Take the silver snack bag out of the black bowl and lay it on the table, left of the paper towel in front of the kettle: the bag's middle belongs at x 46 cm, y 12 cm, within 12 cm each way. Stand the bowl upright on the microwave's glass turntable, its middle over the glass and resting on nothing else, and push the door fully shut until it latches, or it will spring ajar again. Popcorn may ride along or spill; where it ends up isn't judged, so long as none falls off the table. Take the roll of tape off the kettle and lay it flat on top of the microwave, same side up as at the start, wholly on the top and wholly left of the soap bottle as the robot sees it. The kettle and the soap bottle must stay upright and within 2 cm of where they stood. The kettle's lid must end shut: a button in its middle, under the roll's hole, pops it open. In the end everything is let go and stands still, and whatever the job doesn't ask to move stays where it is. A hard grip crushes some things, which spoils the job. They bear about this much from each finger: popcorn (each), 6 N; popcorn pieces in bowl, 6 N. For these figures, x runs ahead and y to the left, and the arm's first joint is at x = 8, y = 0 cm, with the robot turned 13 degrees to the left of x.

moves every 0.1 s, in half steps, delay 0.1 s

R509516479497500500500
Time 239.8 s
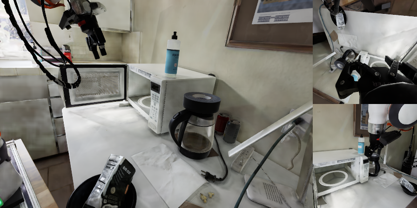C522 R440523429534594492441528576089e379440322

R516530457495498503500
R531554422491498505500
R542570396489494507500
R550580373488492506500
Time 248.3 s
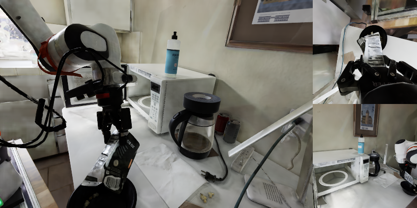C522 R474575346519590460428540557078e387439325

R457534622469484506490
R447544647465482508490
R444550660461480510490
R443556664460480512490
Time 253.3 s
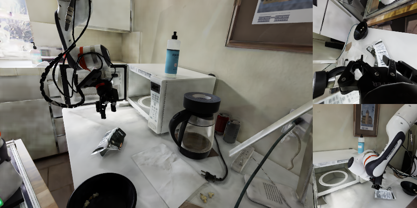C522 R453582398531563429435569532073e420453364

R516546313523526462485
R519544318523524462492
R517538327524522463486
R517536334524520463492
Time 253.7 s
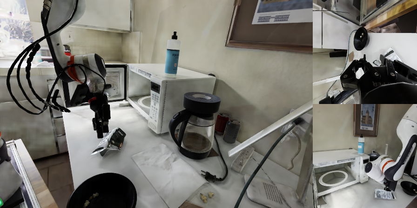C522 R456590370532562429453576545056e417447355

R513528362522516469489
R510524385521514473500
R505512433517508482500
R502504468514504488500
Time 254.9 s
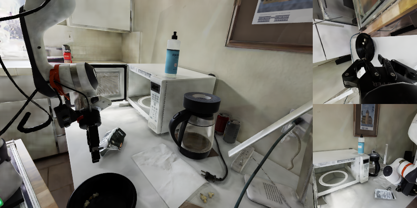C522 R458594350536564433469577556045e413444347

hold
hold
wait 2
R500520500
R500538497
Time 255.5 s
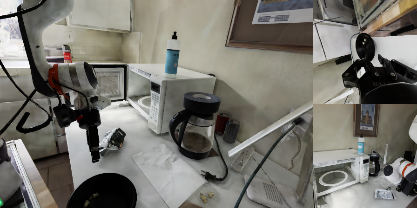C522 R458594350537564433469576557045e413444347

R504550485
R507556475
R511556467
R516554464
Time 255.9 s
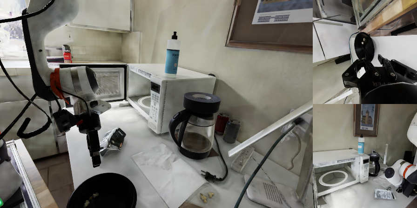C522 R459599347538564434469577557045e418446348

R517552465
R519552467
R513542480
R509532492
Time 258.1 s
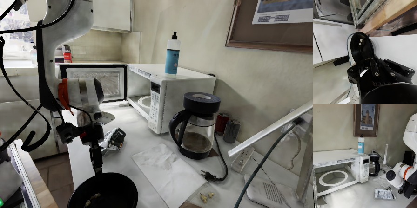C522 R463603343535565433469576557009e422448349

R488342534
R483354525
R479372517
R478412503
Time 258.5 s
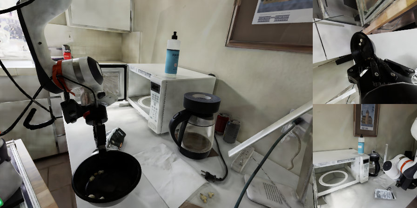C522 R464585351536565433470576558009e408442341

R476444491
R477466484
R477476484
R478478485
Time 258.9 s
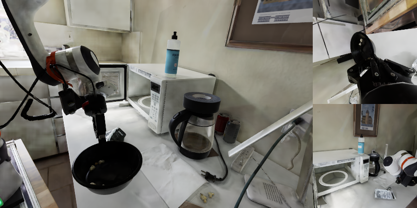C522 R463581351537565434470576558009e401440336

R479478488
R483480492
R491482495
R497488498
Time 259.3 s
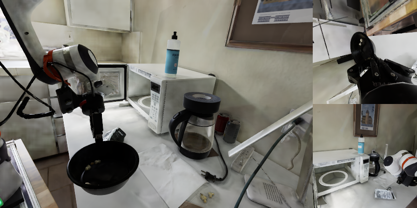C522 R461579350536564433469577556009e399439335

R498494499
hold
hold
R502504501
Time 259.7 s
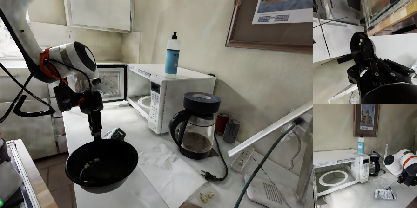C522 R461578349537564433469577556009e397439333

R502504501
R502504501
R502504501
R502504501
R502504501
R502504501
R502504501
R502504501
R503504502
R503502502
R505500504
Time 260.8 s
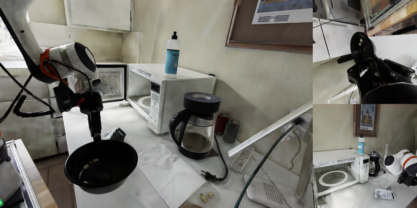C522 R460578349536564432468577556009e397439334

R503500502
hold
hold
hold
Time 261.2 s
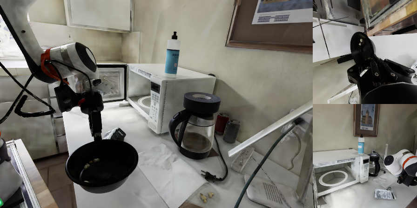C522 R461578351537564433468576556009e398439335

hold
R496502527501492498492
R491502557501484498492
R482504606501468498492
R474508645501456498492
R468510672500446500492
R468512682498442499492
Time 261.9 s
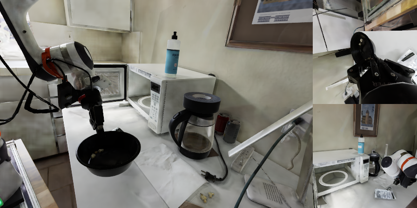C522 R458578367548565441459576551009e399440339

R471512684498440499492
R471514684497440498492
R471514684497440498492
R470514686496438499492
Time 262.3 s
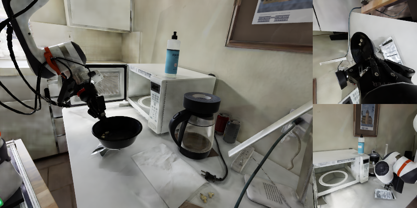C522 R452580398565565462445576535009e403443349

R471514687496438499492
R470512688496436499492
R470512688494436498492
R467514689494436498492
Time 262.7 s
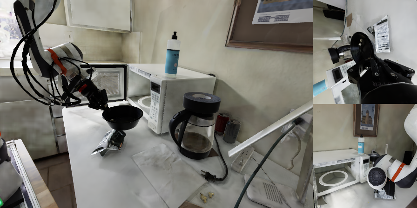C522 R449580422574565481438576519009e407446357

R468516692494436501492
R469518693494438501492
R482522696496440502492
R492524696496442502492
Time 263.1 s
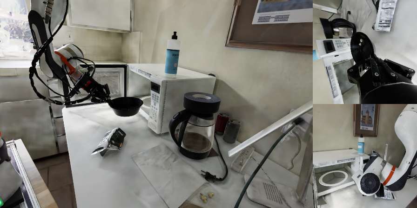C522 R446581453577564506437577497009e412453368

R519528691496448502492
R543532687496454502492
R571534674496462502492
R591536665496468502492
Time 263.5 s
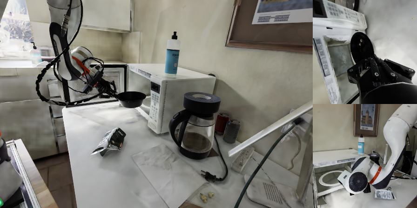C522 R452582475575563519438577486009e418460376

R596536643496474502492
R594534626498478503492
R585530608498482503492
R580524599499484502492
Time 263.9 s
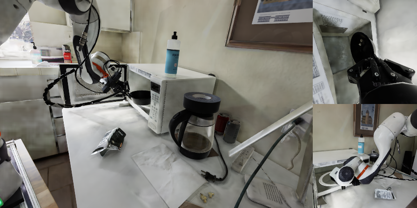C522 R469586491573564524439577480009e426471383

R573520591499486502492
R571520587499488502492
R551526571499490502492
R534534557500490503492
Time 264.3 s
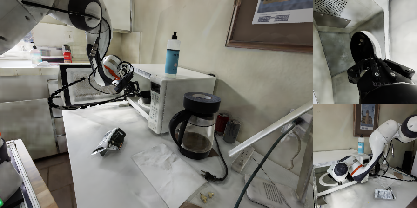C522 R483587501573564524440577479009e431480387

R511542544500490503492
R497544536500490503492
R491532531500490500492
R489518527500488500492
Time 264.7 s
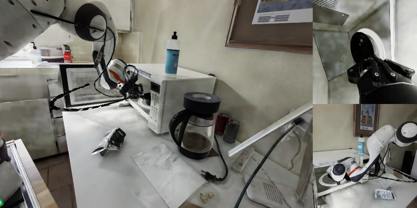C522 R486593503572565524438576479009e433485389

R486508524501488498492
R484506520500488500492
R484506520500490500492
R482506519500490500492
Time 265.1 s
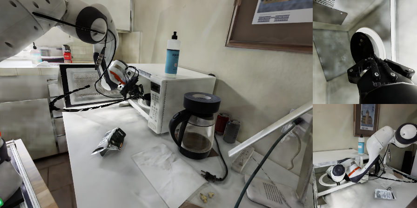C522 R486593504572565525439576479008e433487390

R485506516498492499492
R488506511498494499492
R492506507
R496506502
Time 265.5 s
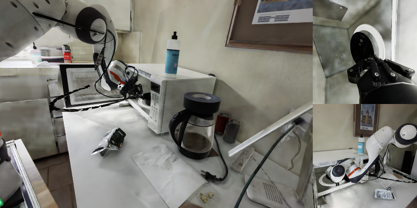C522 R485593507572564527440577477008e432487390

R500506497
R501506496
R501506496
R501506496
R501506496
R501506496
R501506496500500500532
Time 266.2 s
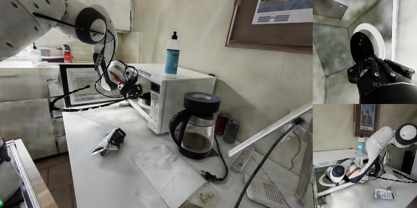C522 R484593507572564528440577476008e432487391

R501506496500500500532
R501506496500500500531
R501496498502500501521
R500486503503500500512
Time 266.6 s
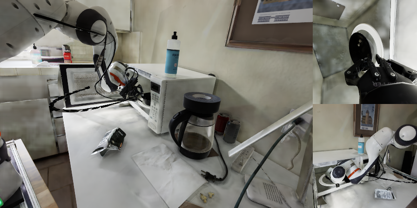C522 R484596506571565527440576475037e432488391

R502482504
R503482502
R502484501
R498488499
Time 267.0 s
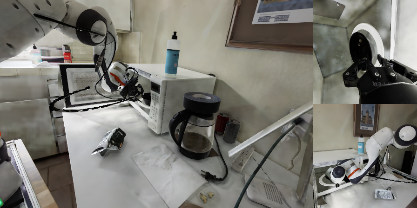C522 R485595507571565528440576476040e432488391

R497490498
R498496496
R498498493
R498502493
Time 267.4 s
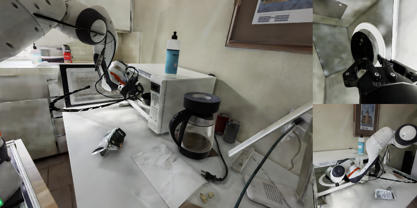C522 R485594507571564528440577476040e432487390

R476482486
R453462478
R429438464500502503500
R413420449499504504500
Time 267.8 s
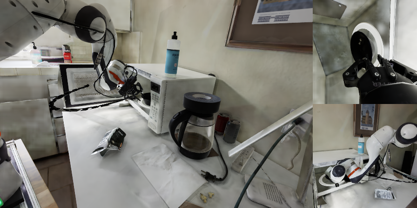C522 R480591507570565530439576476040e431483388

R396408422497510513500
R383404397495514522500
R374400382495518529500
R370396374495518532500
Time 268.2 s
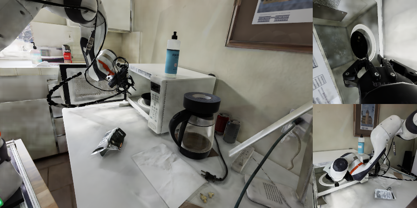C522 R462578499564571529431570480040e425469380

R366394383495516532500
R361392395494512533500
R355390418492510532488
R352388439492508532488
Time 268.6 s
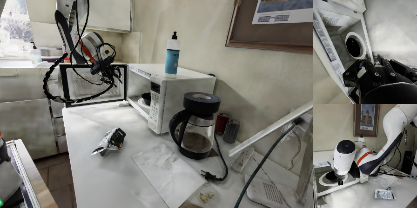C522 R440563486552582523418556486037e416454367

R352386459492508532482
R353386470491508531491
R351386479489506533483
R350386486489506533492
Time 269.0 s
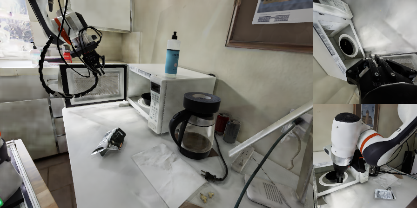C522 R417547481539590520410542490017e406446358

R345388505490504535484
R340392521490504538490
R335410553490504541492
R332428579488504544500
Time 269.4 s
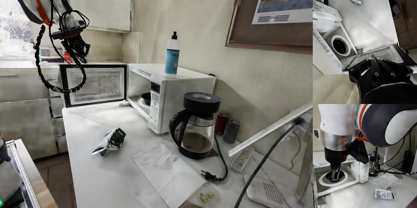C522 R394531481528595517405529493000e401445357

R335458611488506547500
R337484634486508550500
R360528634485508547500
R385564626484506539500
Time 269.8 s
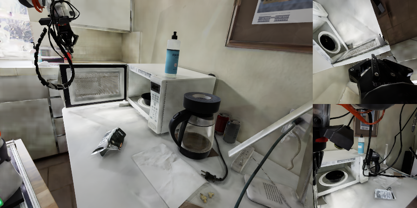C522 R371523495511598516401512495000e403453369

R423602597487504526500
R447624570489504517500
R464622548491502511500
R474610538497502508500
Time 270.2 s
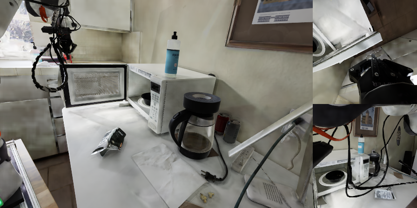C522 R362540504502599511400502496000e404464384

R484570530
R487536523
R492512517
R493502515
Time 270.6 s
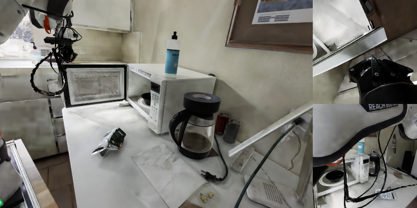C522 R360549506500599510400501497000e404469388

R494500513
R494500513
R496502512
R495504509
R495506506
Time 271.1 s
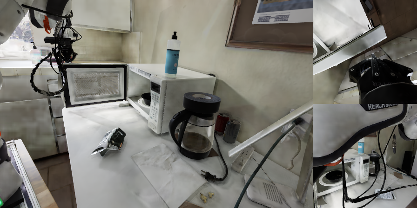C522 R360548508501599511400501497000e403469389

R498506503
hold
hold
R501498496
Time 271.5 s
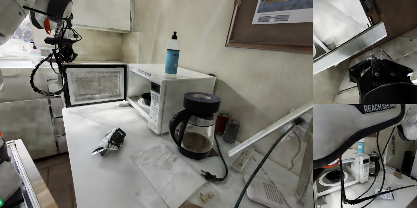C522 R360549509500599511400500498000e403470390

R499496494
R499496494
R499498494
R499498494
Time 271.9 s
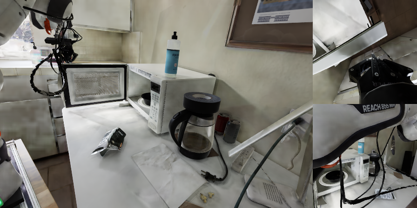C522 R360549509500599511400500498000e403470390

R499498494
R498498496
R498498496
R498498496
R500498497
hold
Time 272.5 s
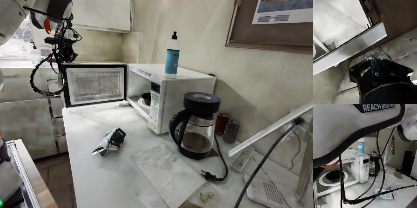C522 R359549508500599510400500498000e403470390

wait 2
R517498472500504500500
R530498450500510500500
R549498426501516498500
R559498414504522498500
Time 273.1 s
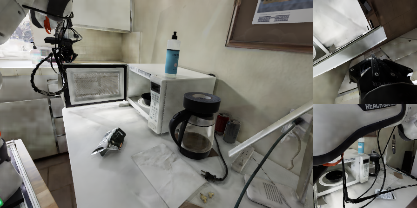C522 R362549504499600509400499499000e405467387

R549500426505520497500
R553504424507522495500
R556506420507522495500
R563508415505524497500
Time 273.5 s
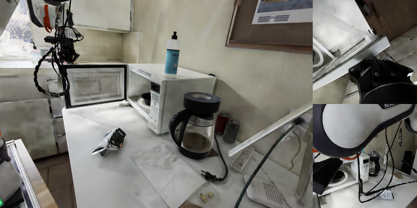C522 R369548495499600509400499507000e408459377

R571508411505526497500
R577506410505528494500
R578506411505528494500
R561506426508522493500
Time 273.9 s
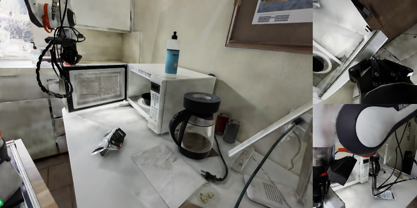C522 R379549485500600509402499518000e408451367

R562504432508522493500
R566504433508522493500
R573504430507524495500
R565502441507520495500
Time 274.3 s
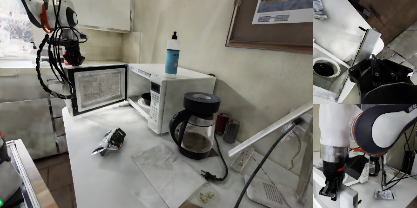C522 R388549476502600510404499529000e405446358

R570502444507518495500
R575502447508518493500
R586502446508518493500
R572502455508516493500
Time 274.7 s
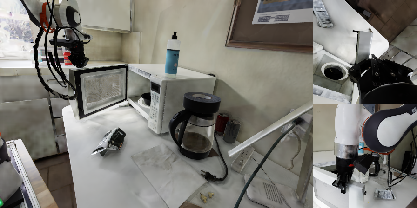C522 R400549468503599510408499539000e400443350

R578504457506516492500
R581504460505516494500
R588504460507518495500
R575504467507514495500
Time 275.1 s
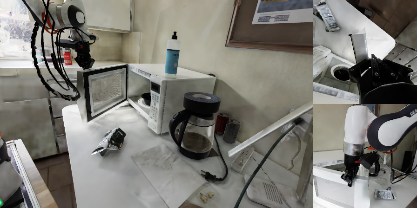C522 R410549464505599510411500546000e398441346

R578504473507516495500
R581504475507516495500
R590504477507518495500
R575504480505516497500
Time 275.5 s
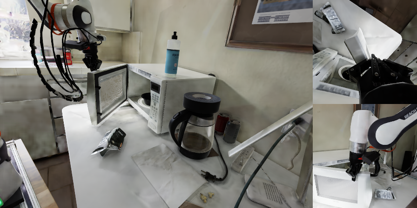C522 R422549460507599511416500554000e397441344

R578506485505516497500
R580506489505516497500
R589506494505518497500
R574506497504516495500
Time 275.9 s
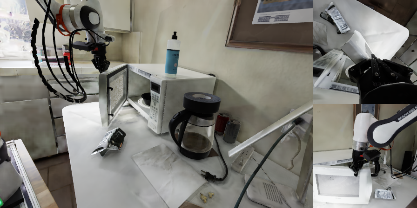C522 R435549457508599511422500562000e399441344

R579508507504516495500
R583510518504516495500
R594510526504520495500
R580512528504516495500
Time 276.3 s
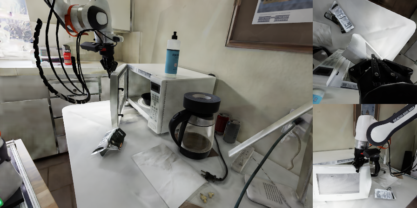C522 R447549457510599511427500568000e403441345

R583514533504518495500
R588514537504518495500
R596514540502520497500
R575514534502514497500
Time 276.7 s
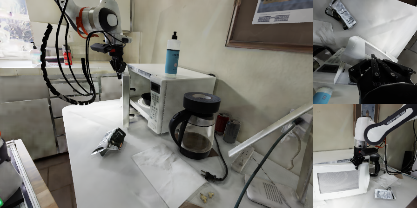C522 R457549459512599511432500574000e408443347

R574514536501512498500
R573512537500510497500
R570510538500508497500
R565510537500506497500
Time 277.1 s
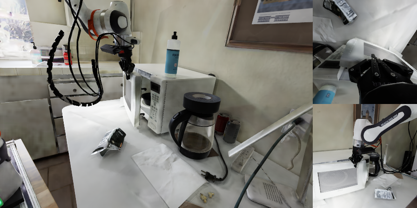C522 R468550463512599512436499577000e416446351

R558512533
R552512531
R546512529
R542510528
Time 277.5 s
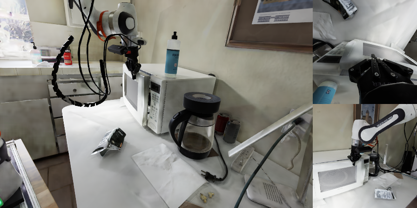C522 R473550465511599512437498577000e420448353

R543510529
R549508531499500494500
R555508536501500493500
R562508541503500492500
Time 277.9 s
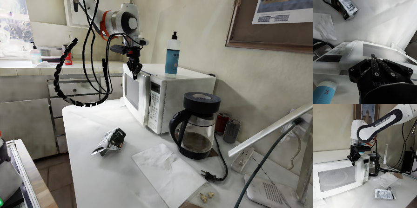C522 R474550466509599509437499577000e422449355

R565508544505500491500
R566508545506500489500
R566508545507500491500
R566508545507500491500
